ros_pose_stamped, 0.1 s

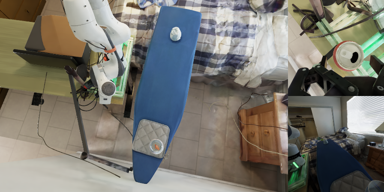R -34 -250 35, -33 24 -91, 60 80 0, 87. Camera 292 -563 1140, -4 27 -96, 99 15 0
pose: {position: {x: -0.0339, y: -0.2498, z: 0.0351}, orientation: {x: -0.308, y: -0.928, z: -0.065, w: 0.201}}
gripper: {position: 0.0870}

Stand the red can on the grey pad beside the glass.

pose: {position: {x: -0.0399, y: -0.2436, z: 0.0152}, orientation: {x: -0.308, y: -0.927, z: -0.067, w: 0.204}}
gripper: {position: 0.0872}
